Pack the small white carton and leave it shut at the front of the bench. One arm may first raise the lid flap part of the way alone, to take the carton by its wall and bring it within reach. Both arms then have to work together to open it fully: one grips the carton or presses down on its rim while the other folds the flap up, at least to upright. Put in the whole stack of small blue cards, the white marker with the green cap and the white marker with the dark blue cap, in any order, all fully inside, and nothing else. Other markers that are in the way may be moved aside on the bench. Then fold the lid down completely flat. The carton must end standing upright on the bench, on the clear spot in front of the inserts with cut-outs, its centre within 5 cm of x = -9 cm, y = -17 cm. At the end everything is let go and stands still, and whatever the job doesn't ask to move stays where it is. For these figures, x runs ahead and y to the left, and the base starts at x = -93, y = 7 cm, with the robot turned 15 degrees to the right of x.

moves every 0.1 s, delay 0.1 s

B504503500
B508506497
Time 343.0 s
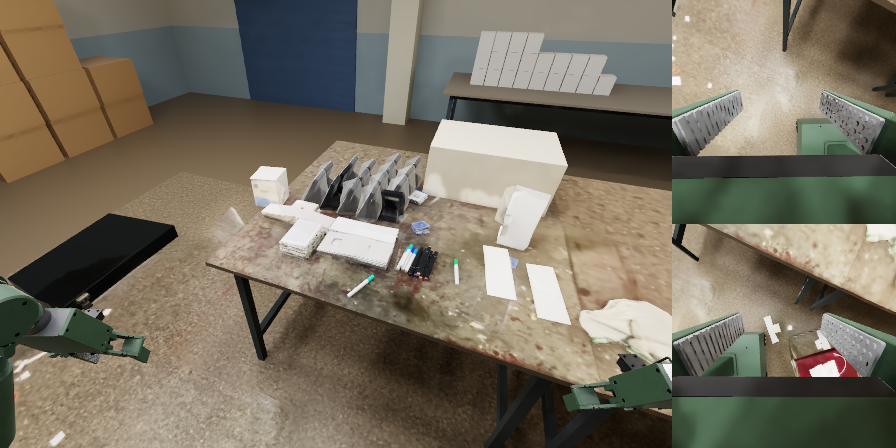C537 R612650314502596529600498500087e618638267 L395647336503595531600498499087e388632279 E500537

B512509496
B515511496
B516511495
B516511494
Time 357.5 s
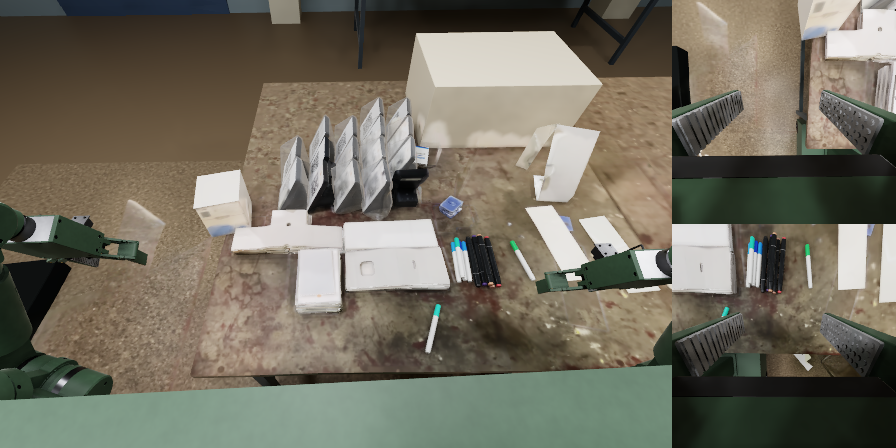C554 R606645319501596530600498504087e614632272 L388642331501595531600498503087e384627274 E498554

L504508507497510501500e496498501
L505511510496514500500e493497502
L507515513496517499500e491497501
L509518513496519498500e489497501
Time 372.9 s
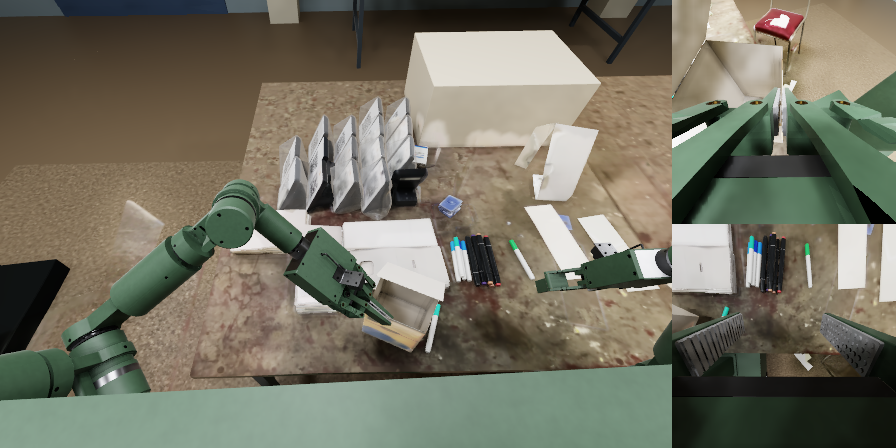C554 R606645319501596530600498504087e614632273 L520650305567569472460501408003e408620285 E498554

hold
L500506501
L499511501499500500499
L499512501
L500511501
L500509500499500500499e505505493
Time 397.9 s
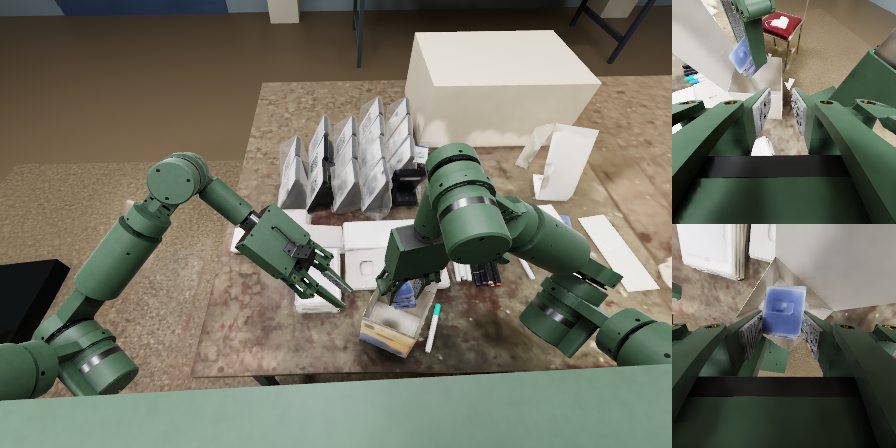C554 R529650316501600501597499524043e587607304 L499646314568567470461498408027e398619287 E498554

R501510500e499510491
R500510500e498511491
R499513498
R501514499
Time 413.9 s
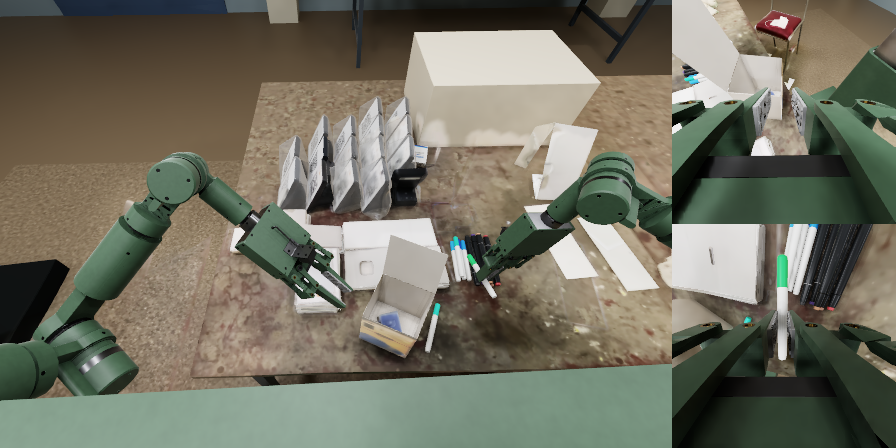C554 R580670335480598496596520518011e649601288 L499646314568567470461498408027e398619287 E498554

R452452433492492502500e468515516
R469457440496492500500e469513513
R482463449499492499500e470512512
R494470461501494498500e473510509
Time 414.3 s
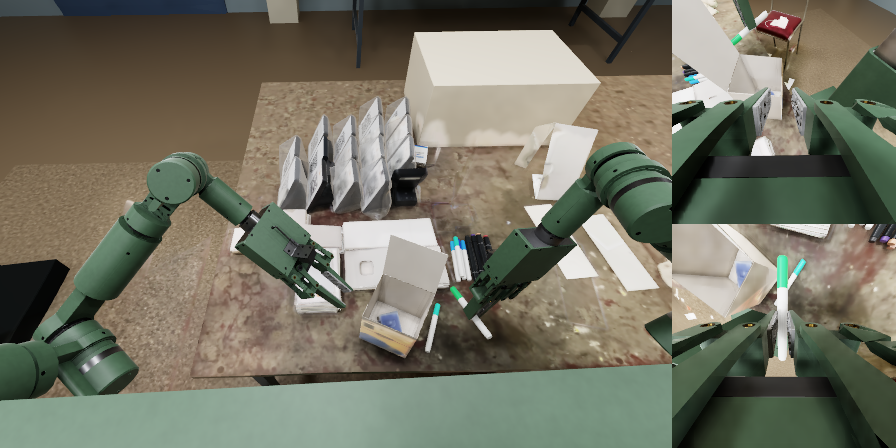C554 R563651307480597484594523525011e636608294 L499646314568567470461498408027e398619287 E498554

R500477471502495498500e476508507
R503485481503497498500e482506505
R502492491502499499500e490503503
R500497497e496501501
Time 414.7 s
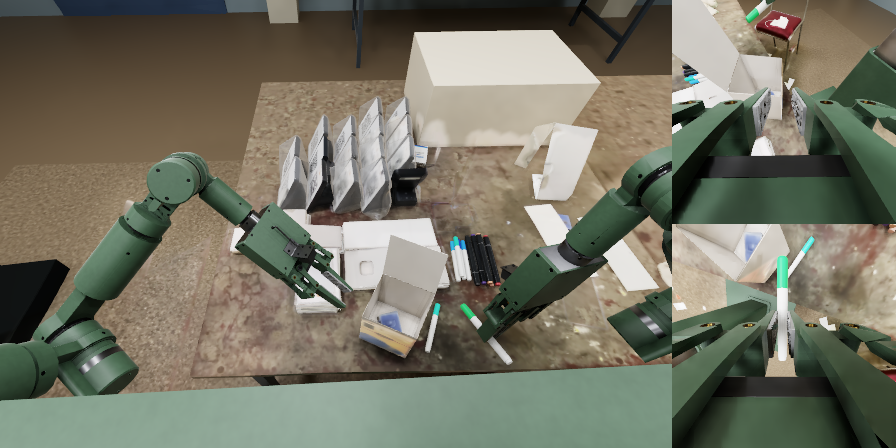C554 R564642296484598486593519531011e627611296 L499646314568567470461498408027e398619287 E498554

hold
hold
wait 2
R492501505500499499500e492499505
R471506517501499498500e472497514
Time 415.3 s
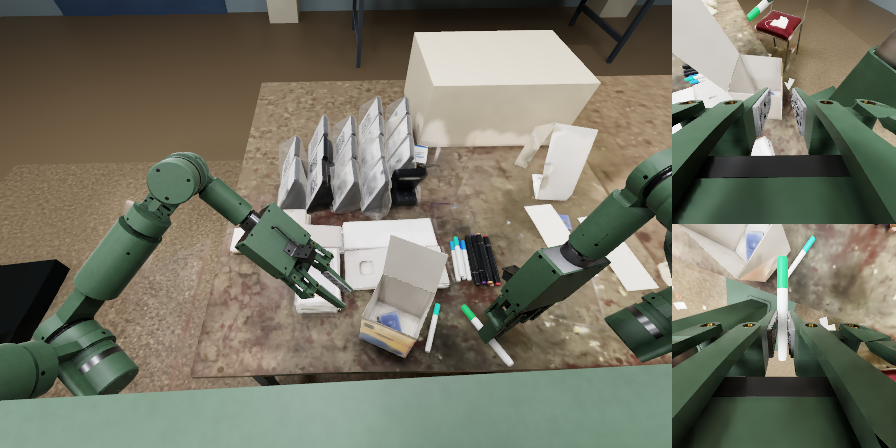C554 R563642296485598486593519532011e624611297 L499646314568567470461498408027e398619287 E498554

R449511529502498496500e451494521
R439515534505497493500e438490522
R438516535509497491500e434486518
R449513530510496491500e443485512
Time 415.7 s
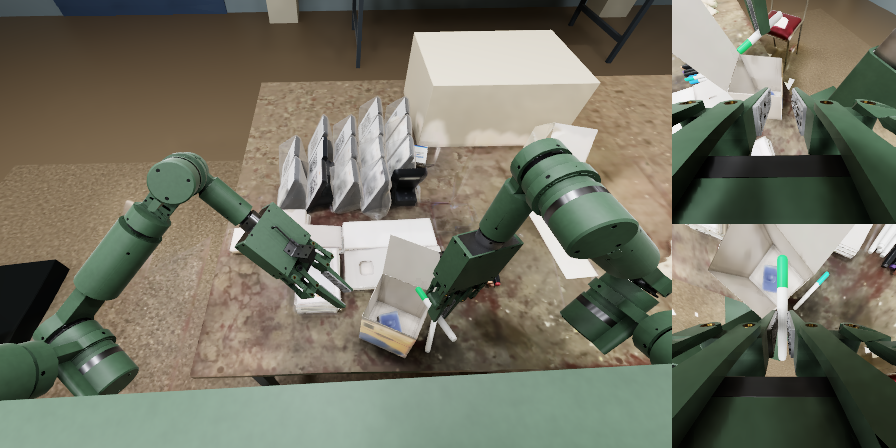C554 R541648308493599492593509535011e605608304 L499646314568567470461498408027e398619287 E498554

R469507519507497494500e463489506
R488502507503499498500e486495502
hold
hold
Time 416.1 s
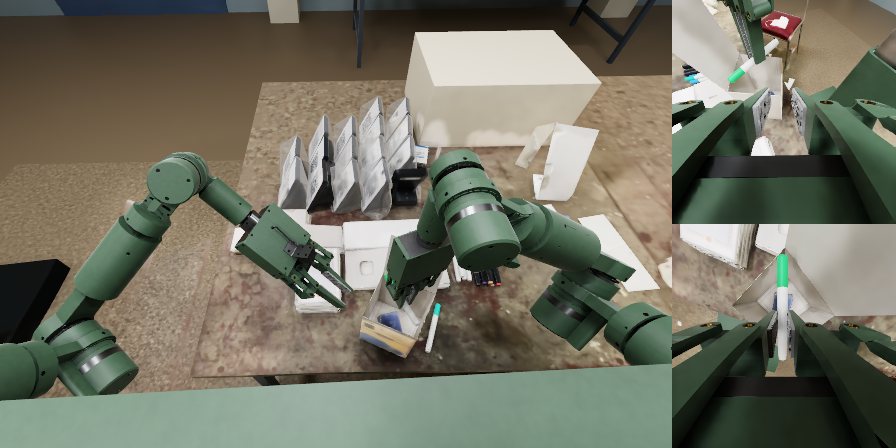C554 R529651315500600500592500539011e591605307 L499646314568567470461498408027e398619287 E498554

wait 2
R501505500
R501511500
R501514500
R501514499e497512491
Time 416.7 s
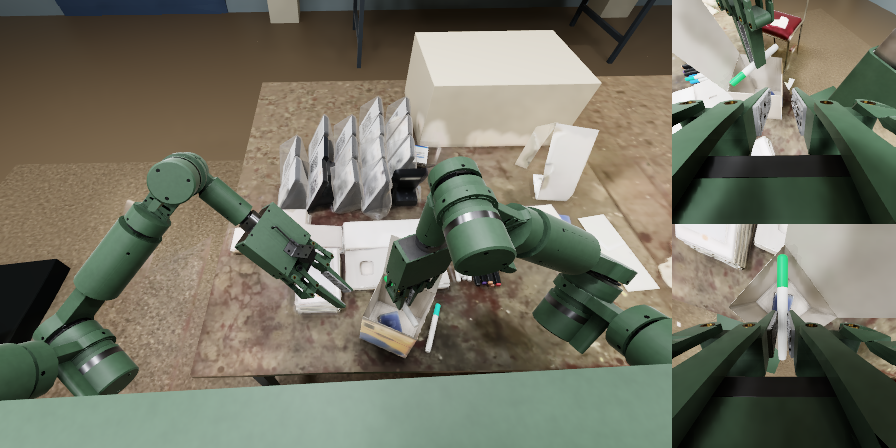C554 R529654315499600501592500539011e592606306 L499646314568567470461498408027e398619287 E498554

R501513499500500499500e496512490
R499513498
R500513500
R501513500
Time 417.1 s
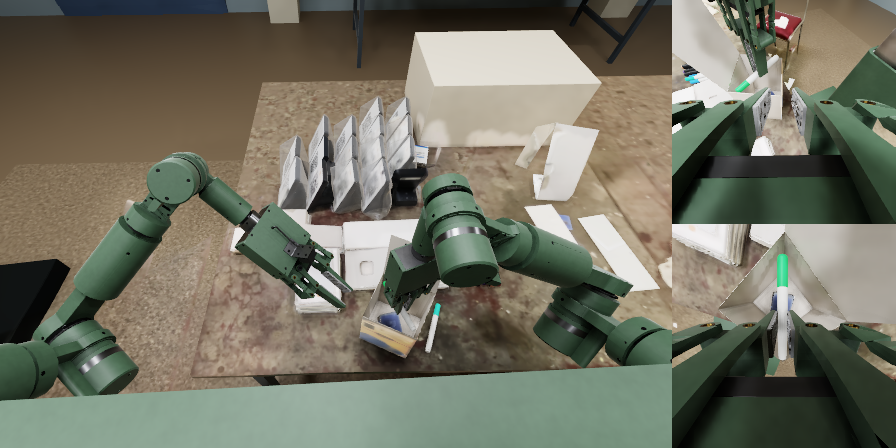C554 R530659315500600501592500538011e592610302 L499646314568567470461498408027e398619287 E498554

R501514499
R501508499
R500507500
R500512500
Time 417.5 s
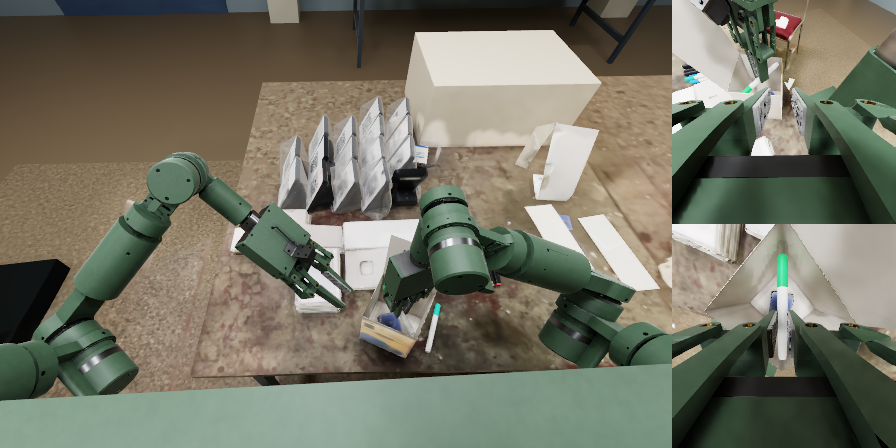C554 R530664315500600501592500538011e594612301 L499646314568567470461498408027e398619287 E498554

R501514500
R501513500
R500507499
R500506499
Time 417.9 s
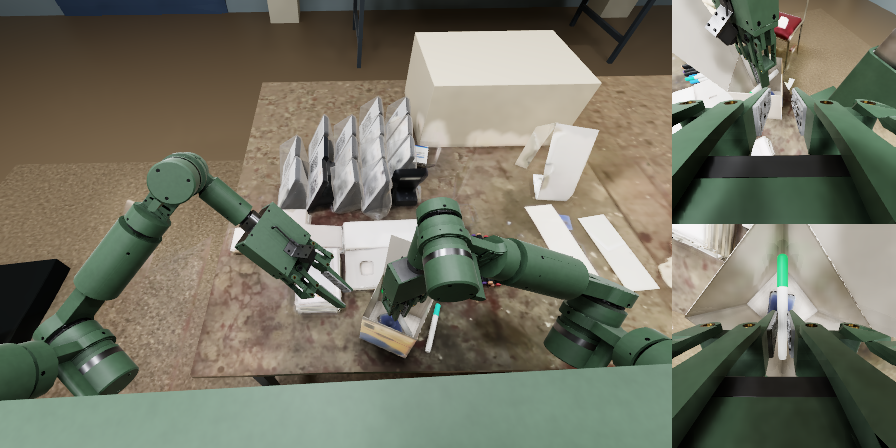C554 R530669315500600501592500538011e596614300 L499646314568567470461498408027e398619287 E498554

R500509500
R501510500
R501509500
R500507500
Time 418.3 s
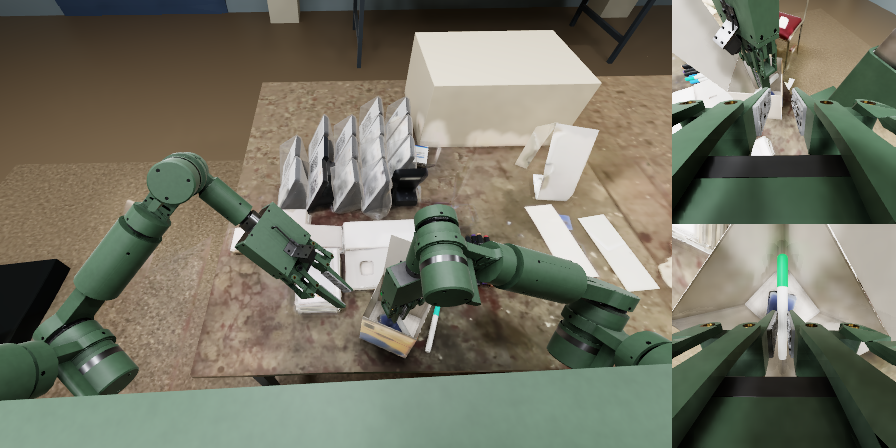C554 R530673315500600501592500538011e596615299 L499646314568567470461498408027e398619287 E498554

R500506500
R500505499
R500505499
R501505500
